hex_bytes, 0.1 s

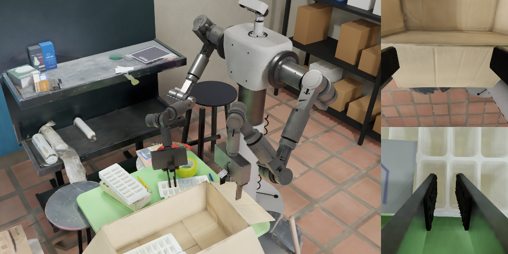R -86 1318 1440, 12 90 -43, -97 1 -25, 18. L 155 1090 1168, 1 100 0, -53 0 85, 94. Camera 1341, 0 56 83, 100 0 0

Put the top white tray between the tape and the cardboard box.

7FF8057FF800800800D11800800800800800800000
